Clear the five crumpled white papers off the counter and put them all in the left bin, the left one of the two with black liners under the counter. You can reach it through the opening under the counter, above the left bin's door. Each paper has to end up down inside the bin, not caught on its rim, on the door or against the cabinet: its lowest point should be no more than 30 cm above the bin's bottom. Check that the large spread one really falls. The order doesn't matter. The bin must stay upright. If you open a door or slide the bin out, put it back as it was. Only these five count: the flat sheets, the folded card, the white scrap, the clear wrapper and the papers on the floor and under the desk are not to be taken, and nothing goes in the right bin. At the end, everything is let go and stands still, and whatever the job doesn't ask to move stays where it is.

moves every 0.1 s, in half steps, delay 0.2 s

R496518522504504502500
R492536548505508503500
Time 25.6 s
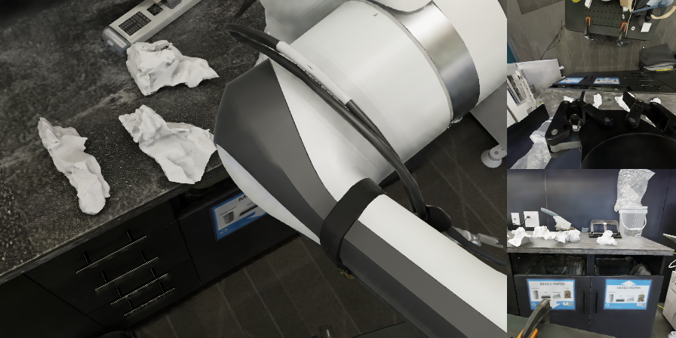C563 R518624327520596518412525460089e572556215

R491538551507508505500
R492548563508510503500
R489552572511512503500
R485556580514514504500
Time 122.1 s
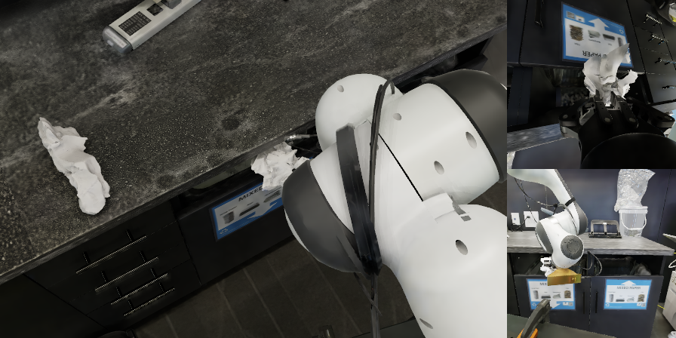C563 R516739373431549552436490424028e527600298

R462506563527498524490
R458514567526496523490
R469522544519498515490
R468526545518498514490
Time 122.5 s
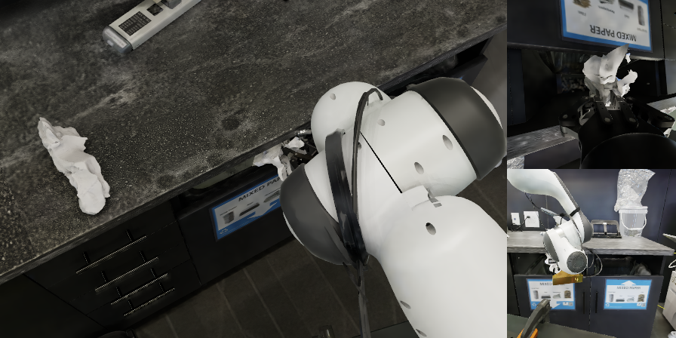C563 R511736385425531559436492423028e527609303

R468526545516498512490
R463522546516498512490
R473520532512498508490
R476520527511500506490
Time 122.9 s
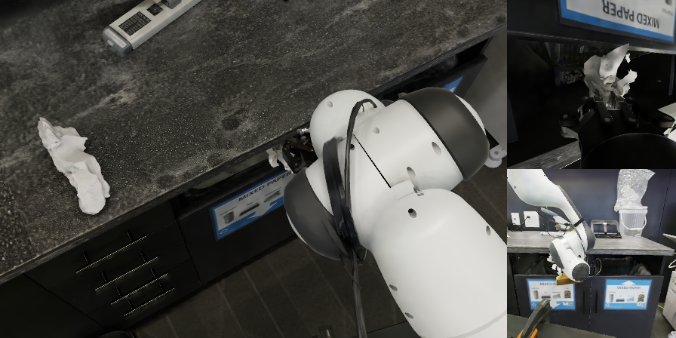C563 R507737394422519560438493422028e528618307

R477518523511500506490
R479516521510500505490
R481516517510500505490
R484516515507500505490
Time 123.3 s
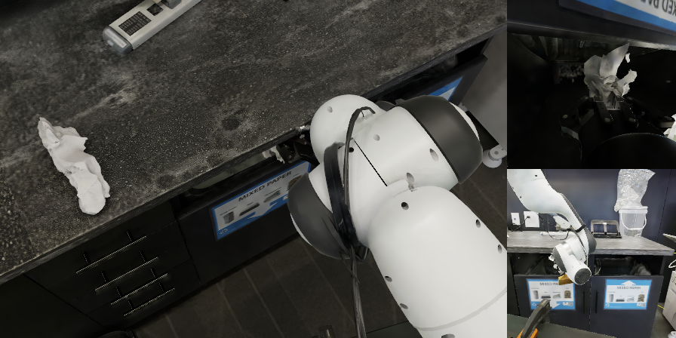C563 R504738400421512560439494421027e530625309

R487514512507502505490e527516516
R488514511505502503490e527514516
R488512511505502503490
R488512508507502502490
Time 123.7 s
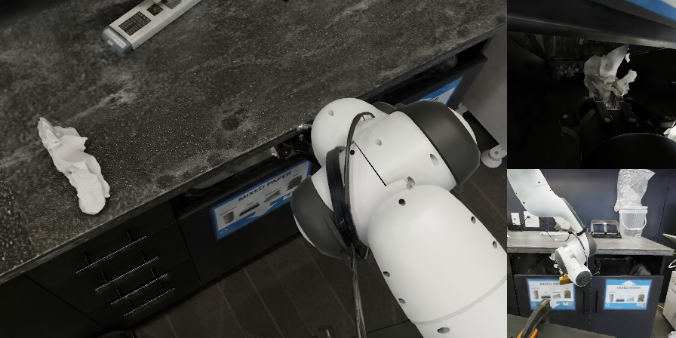C563 R502739403420508559440494420027e531629310

R489512502
R490512495
R493510493503500497540
R495510491503502497540
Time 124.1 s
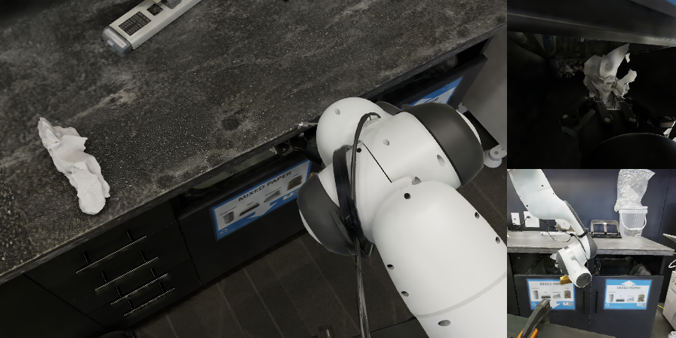C563 R501739406420505560440494420027e533631311

R495508491503502497540
R496508490503502497540
R496508490500502497540
R499506493499500499533
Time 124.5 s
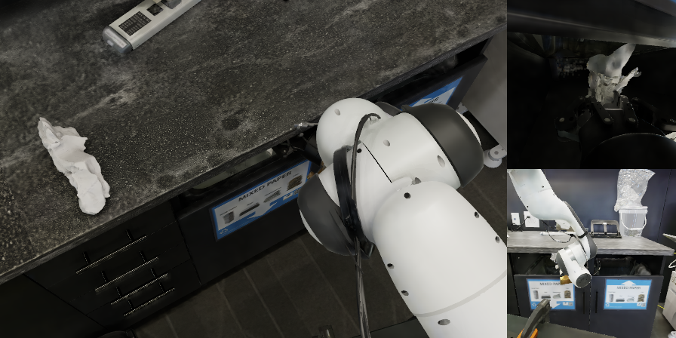C563 R500739406420504560440495420050e533631312

R500504494499500499523
R500502494497500497514
R499502496
hold
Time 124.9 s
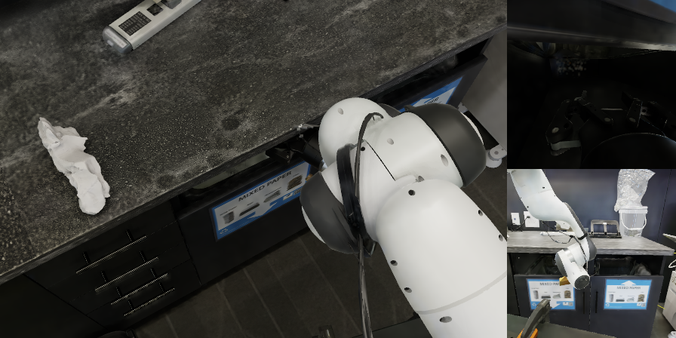C563 R500740405420504560439496421086e534631312

hold
hold
hold
R500496500
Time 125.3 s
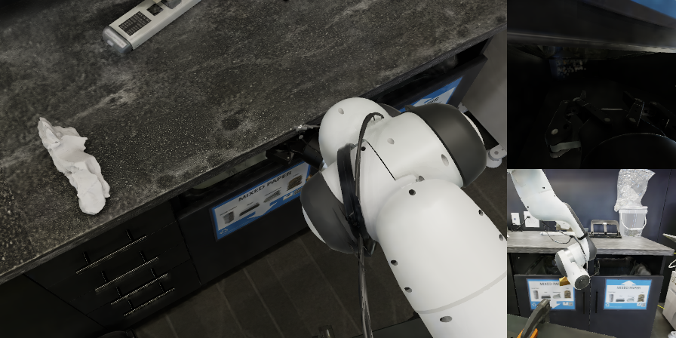C563 R500741405420504560440496420088e534631312

R500494500
R500496500
hold
hold
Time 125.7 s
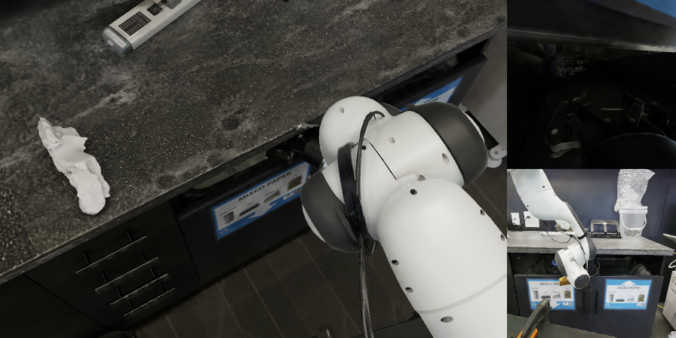C563 R500740405420505560439495421088e534631312

hold
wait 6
R503506470492500497500
R508510440482502492500
R509508444483502493500
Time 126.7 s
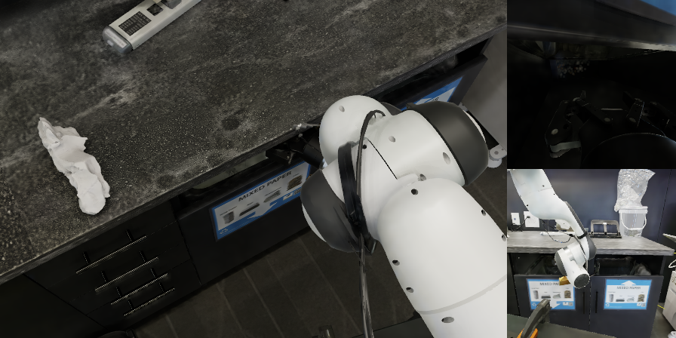C563 R500740404421506560439495421088e534630312

R508498431479504492500
R510492424475506490500
R511490431478506490500
R510480421474506489500
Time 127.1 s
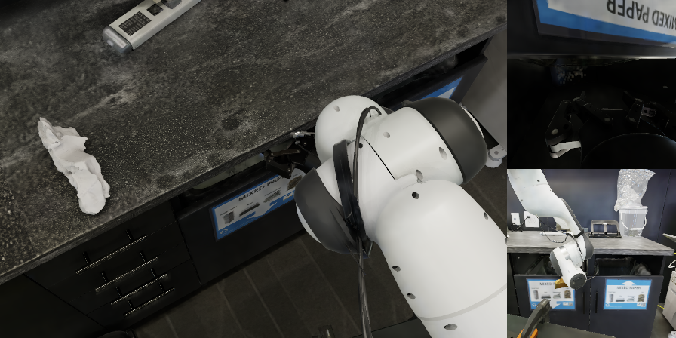C563 R501743396421514560439492421088e531625310

R511474416470506487500
R510472433474506491500
R508460431472506490500
R509454425470506487500
